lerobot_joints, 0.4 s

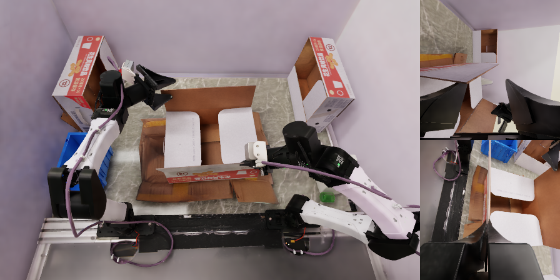R joints 49 45 61 -49 -30 -38, 105 -88 291, 12 88 -46, 94 4 33, 2. L joints -5 80 63 3 43 -70, 379 134 317, 65 -74 -17, -2 -24 97, 83. Camera -191 45 943, 50 -6 -86, -5 -100 4
{"right_j1.pos": 48.8, "right_j2.pos": 45.2, "right_j3.pos": 61.0, "right_j4.pos": -48.7, "right_j5.pos": -30.3, "right_j6.pos": -37.8, "right_grip.pos": 2, "left_j1.pos": -5.5, "left_j2.pos": 80.4, "left_j3.pos": 62.9, "left_j4.pos": 3.0, "left_j5.pos": 42.9, "left_j6.pos": -70.4, "left_grip.pos": 100}

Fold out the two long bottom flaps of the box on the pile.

{"right_j1.pos": 48.4, "right_j2.pos": 45.7, "right_j3.pos": 61.4, "right_j4.pos": -49.8, "right_j5.pos": -30.9, "right_j6.pos": -38.0, "right_grip.pos": 0, "left_j1.pos": -4.5, "left_j2.pos": 82.3, "left_j3.pos": 63.9, "left_j4.pos": 4.8, "left_j5.pos": 39.8, "left_j6.pos": -70.2, "left_grip.pos": 100}
